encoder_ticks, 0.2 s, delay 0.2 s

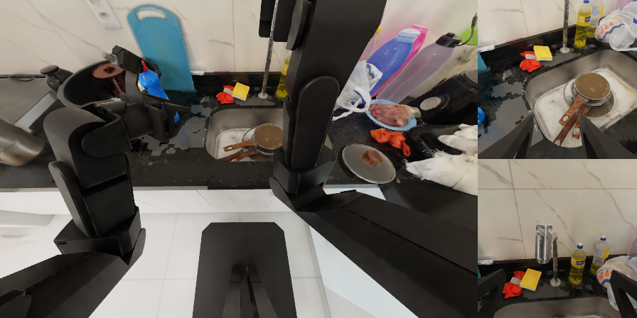R joints -38 -12 22 -123 28 -12 82, 576 -92 407, 99 -10 -9, -10 -100 0, 99. L joints 12 -21 0 138 38 -1 -79, 481 165 260, 80 -45 -40, -49 -87 -1, 45. Torso joints 24. Base. Camera 217 23 476, 50 0 -87, -1 -100 -1
1620,1909,2295,648,2367,1911,2975,99,2186,1813,2043,3616,2484,2031,1153,45,24,0,0,2048

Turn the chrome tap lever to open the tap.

1621,1909,2295,648,2367,1911,2975,99,2186,1812,2043,3616,2484,2031,1153,45,24,20,3,2047
